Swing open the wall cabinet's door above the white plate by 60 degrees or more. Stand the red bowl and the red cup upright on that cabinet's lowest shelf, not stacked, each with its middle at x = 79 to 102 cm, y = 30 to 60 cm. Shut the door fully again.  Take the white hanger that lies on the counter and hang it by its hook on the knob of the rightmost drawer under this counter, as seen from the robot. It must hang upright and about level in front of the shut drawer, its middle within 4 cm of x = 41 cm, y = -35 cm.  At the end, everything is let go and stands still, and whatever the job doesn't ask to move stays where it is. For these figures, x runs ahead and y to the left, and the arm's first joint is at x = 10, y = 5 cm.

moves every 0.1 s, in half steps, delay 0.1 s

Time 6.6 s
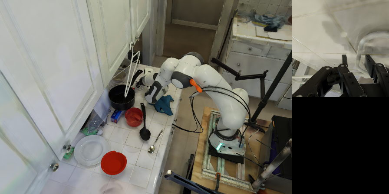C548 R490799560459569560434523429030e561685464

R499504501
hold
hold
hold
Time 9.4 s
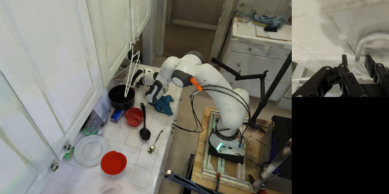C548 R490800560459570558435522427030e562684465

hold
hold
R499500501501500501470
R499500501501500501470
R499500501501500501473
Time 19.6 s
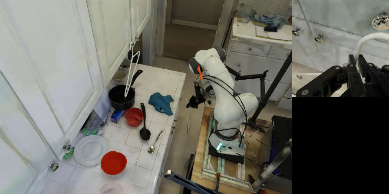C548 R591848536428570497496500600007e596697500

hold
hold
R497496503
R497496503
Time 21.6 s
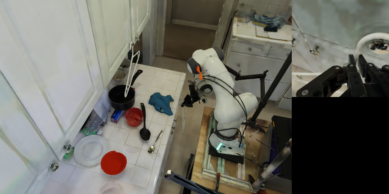C548 R580848539429570494493501600007e593696498

R491522508
R494528508
R497532508
R497532508
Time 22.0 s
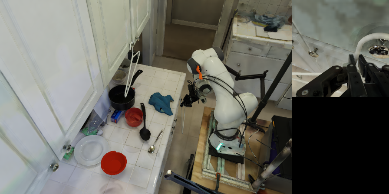C548 R579848539429570495493501600007e593696498

R498532507
R500530508
R500528508
R498524510
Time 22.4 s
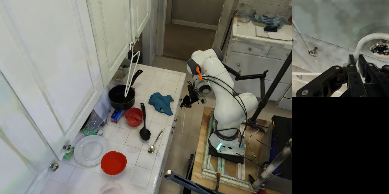C548 R579850539429570494493501600007e593698498

R498522510
R500520508
R500520508
R500520508
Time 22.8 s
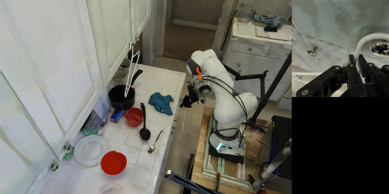C548 R579850539429570495493501600007e593698499

R500518506
R500514503
R499508501
hold
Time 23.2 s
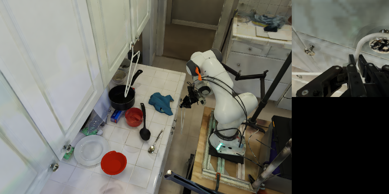C548 R579852540429570496495500600007e592700499

hold
hold
hold
hold
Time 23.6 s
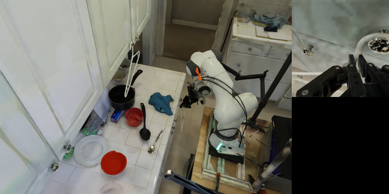C548 R579853540429570497495500600007e592700499

hold
R501500496499498499524
R501500496499498499524
R503500494499498499523
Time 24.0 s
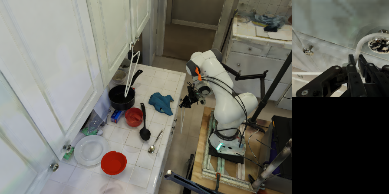C548 R579853540429570496495500600016e592701499

R503498497500498500514
R521486496500498500507
R538476494
R544458477500496500500
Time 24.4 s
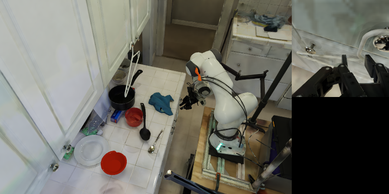C548 R580854539430571496494500600030e592701499

R545442457499494501500
R525414423497486500500
R503386397497478500500
R487366377496474499500
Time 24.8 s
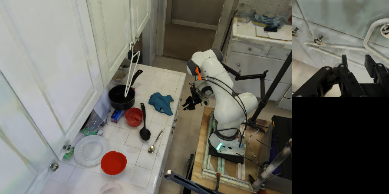C548 R586851534431572493490500600030e592698498

R482386404497480500500
R479382395496480499500
R484382385497478497500
R488376370497474494500
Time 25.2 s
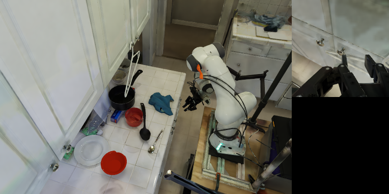C548 R582837519433572482477503597030e590683490

R493398401499480496500
R486392399499480499500
R481386394500476500500
R471376384499472501500
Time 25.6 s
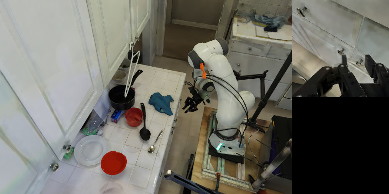C548 R580825505437573473466504594030e590669480

R460366378499468504500
R468392409499478504500
R461392410497478506500
R455388407497474508500
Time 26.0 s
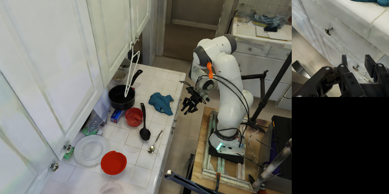C548 R573812491440571463451504587030e594656468

R445382397498470510500
R433374393500470511500
R423374391503470514500
R418376390505472517500
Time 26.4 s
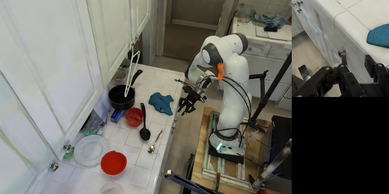C548 R563798478443567452437501577030e602647457

R414382391508472520500
R414386394510474521500
R413392395511476523500
R413396398512476524500
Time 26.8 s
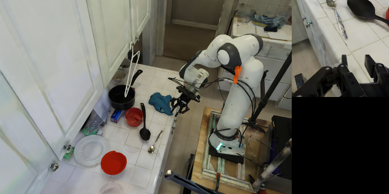C548 R548783463444562445426491566030e613640444

R410398401511478526500
R410400404511480526500
R411400405511482526500
R414402405514484526500
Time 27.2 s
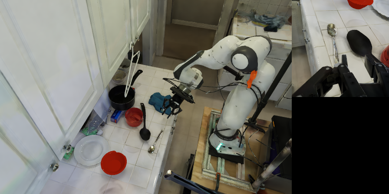C548 R534771451443557441420479556030e621638437

R418400404517486526500
R420398405518488527500
R424394404521490530500
R427392407522492532500
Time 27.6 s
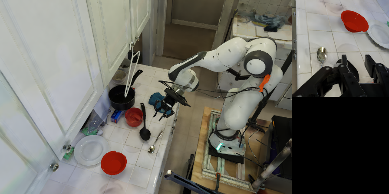C548 R519757436441554440419465547030e628638431

R429392407522494532500
R429392407522496532500
R431392408522496532500
R429394410522496532500
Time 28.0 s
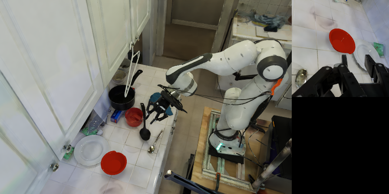C548 R507742420436550442424448539030e636638427

R428394411522496532500
R427396412524496530500
R424398412524496530500
R421398412524496530500
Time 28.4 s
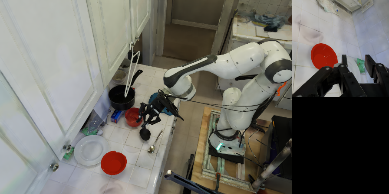C548 R495725403430545445433431529030e638638425

R417400414522496532500
R414404414524498530500
R410408415524498530500
R407408415524498530500
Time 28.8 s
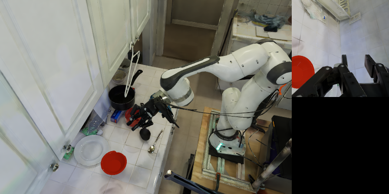C548 R485711390425539447444420520030e635638423

R405406413524496530500
R404406415524498530500
R402404416522498529500
R401404415522498529500
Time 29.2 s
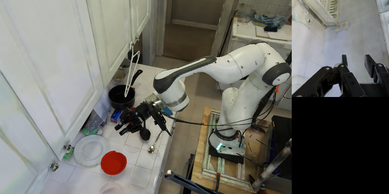C548 R474697375421533448457410509030e626638421

R400402416522498529500
R397400416524498530500
R404408426521500527500
R409416435518502524500
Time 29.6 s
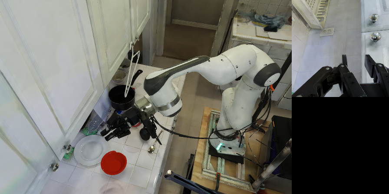C548 R461682358419525448472404497030e613639419

R424434453515502519500
R438448468512502516500
R455464482510502510500
R470472490507504507500
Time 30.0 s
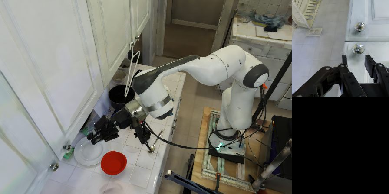C548 R453675351417522448480402492030e604641418

R483480497504504504500
R492482500504504504500
R496486504
R497486508
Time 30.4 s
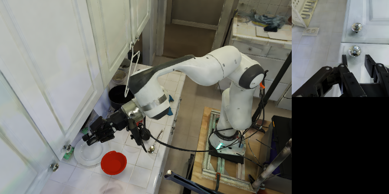C548 R450673349417520449482402491030e600642418

R498486510
R498488510
R498488507
R500492503
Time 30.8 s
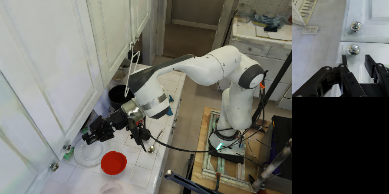C548 R450672350416520450482402490030e600642418

R500496503
hold
hold
hold
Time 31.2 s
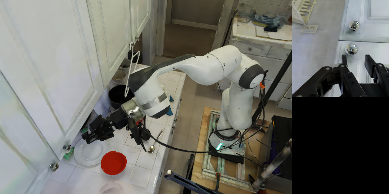C548 R450672350416520450483402489030e600642418

hold
hold
hold
R479506487499500499530
R458510477499500499530
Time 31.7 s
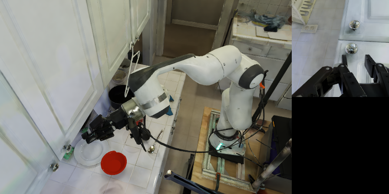C548 R450672350416520450483402489033e598642417

R444512471500500500528
R444512474500500500519
R447512476500500500511
R454508481
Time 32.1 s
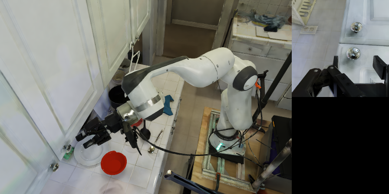C548 R444673347416521450482402489059e593644416

R459502484
R466498485
R472498488
R475498491
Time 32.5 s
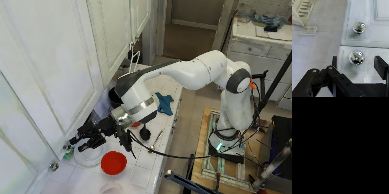C548 R440675344416521450482402490060e587647415

R475498491
R476498493
R480498494
R482498495
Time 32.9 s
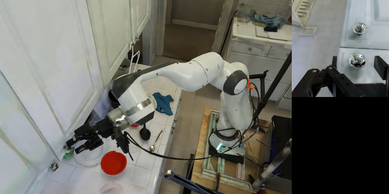C548 R437675343416520450482402490060e584649414

R487496498
R489496500
R493496501
R493496501
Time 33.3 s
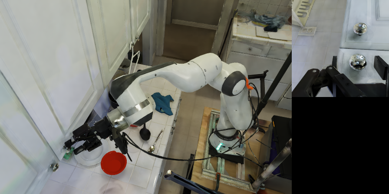C548 R436675342416520450482402490060e583650414

R493496501
R493496501
R494496500
hold
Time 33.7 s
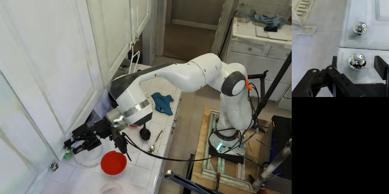C548 R435675342416520450483402489060e583650414

hold
hold
hold
hold
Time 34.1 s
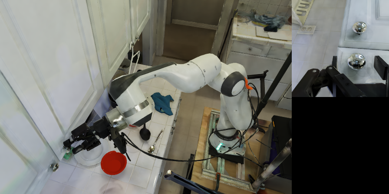C548 R435675342416520450483402489060e582650414

hold
R501500499500500500460
R501500499500500500460
R500500500500500500460
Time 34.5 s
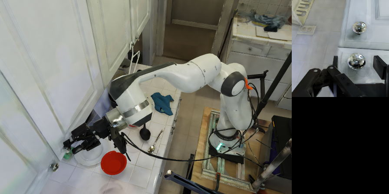C548 R435675342416520450482402489049e582650414

R500500500500500500460
R499500501500500500460
R499504501501500499469
R528506498501494499469
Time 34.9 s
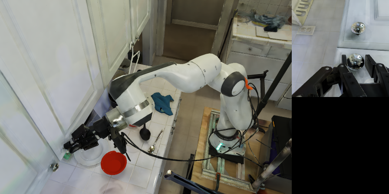C548 R435674342416520450483402489031e583650414

R559506495501488499469
R577506493500486500490
R602506493500482500490
R619506494500480500490
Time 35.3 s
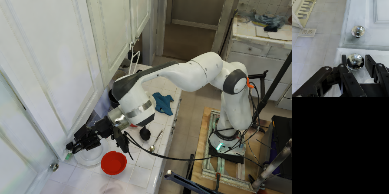C548 R439674341417521448483402489031e585648415

R619504496500480500490
R626504501500478500490
R631504507500478500490
R623504509500478500490
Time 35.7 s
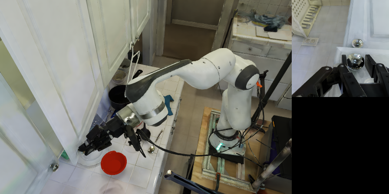C548 R451674339422521441484402488031e597643417

R627504516500478500490
R630504522500478500490
R621504525500480500490
R623504532500480500490
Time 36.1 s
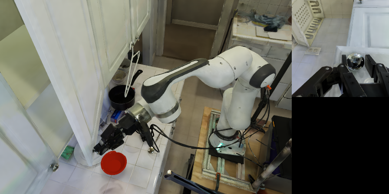C548 R466674340429521433485402486031e613639417

R625502538500480500490
R615502539500480500490
R618502544500480500490
R619502552500482500490
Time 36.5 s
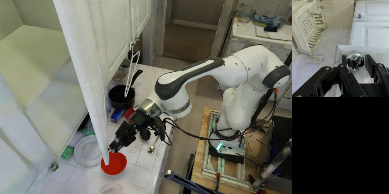C548 R477674342435521427486402484031e626638417

R611502551500484500490
R612502559499484499490
R613502566497482500490
R604502564497484500490
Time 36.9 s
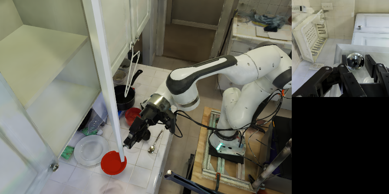C548 R492675347443522420488402482031e640639418

R602502571497484500490
R602502577497484500490
R592500575497486500490
R591500582497486500490
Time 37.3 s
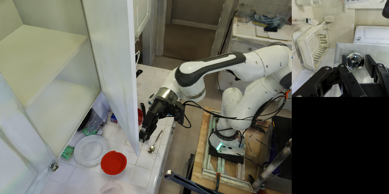C548 R502675352451522416490402480031e649641420

R589500586497486500490
R582500585496488499490
R578500592494488500490
R576500596494488500490
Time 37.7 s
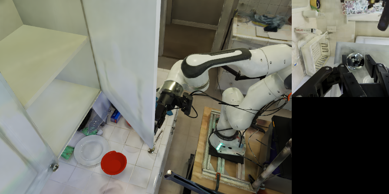C548 R513675361459523412492403479031e658644422

R566500592494490500490
R563500597494490500490
R560500600494490500490
R555500597494492500490
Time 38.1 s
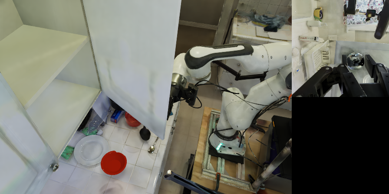C548 R523675371468523408493403478031e663647425

R549498603494492500490
R545498604494490500490
R541498600494490500490
R531498592496492501490
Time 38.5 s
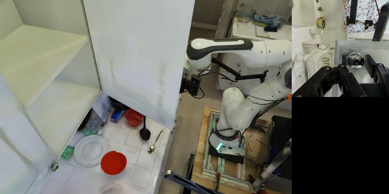C548 R532675384477523405494403478031e665648427

R523498578496494501490
R516498565496494504490
R509498555496494504490
R505498545496496504490
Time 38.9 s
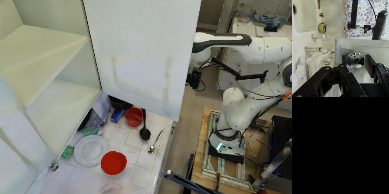C548 R536675392480522405494403478031e665648429

R504498541496496504490
R504498538
R504498538
R504498538497498503490
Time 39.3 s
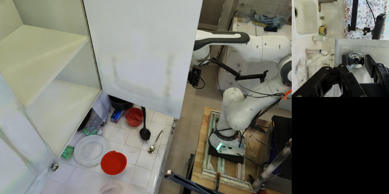C548 R537675395483522404495403478031e663647430

R501498535
R501498533
R501498530
R500498528
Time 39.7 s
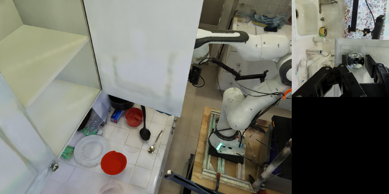C548 R538675397484522404495403478031e663647430

R498498524
R497498523
R498498521
R498498521
R498498521
R498498521
R498498521
R497498523496500504515
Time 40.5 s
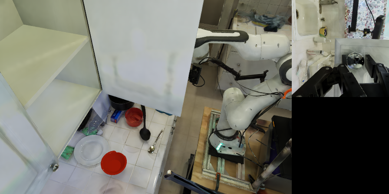C548 R538675397484522404495403478031e663647430

R498498524496500504515
R498498524496500504515
R501496518497500506510
R512490530499496504500
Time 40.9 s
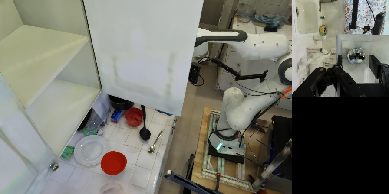C548 R536675400482522404495402479045e662646430

R522482543497494503500
R517490558504500501500
R513502565508504500500
R500528561518510499500
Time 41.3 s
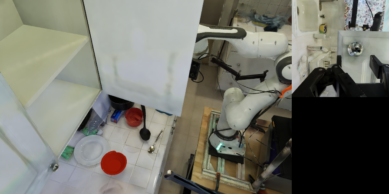C548 R537675408481522404496403478047e660646430

R493548554528514498500
R491546537526512498500
R484554535528516498500
R480560536534520498500
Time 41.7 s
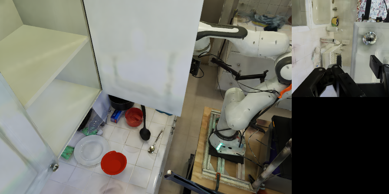C548 R536681417475533409492406468047e660645428

R483552528530518499500
R482558531531520498500
R482566534534522498500
R488558525528520498500
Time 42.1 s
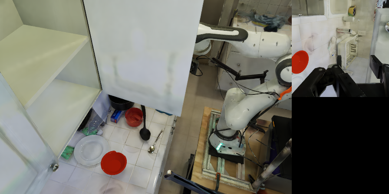C548 R532690426467550420486413452047e659645424

R491562528530520499500
R490566532534524498500
R494556525530520499500
R494560528531522498500
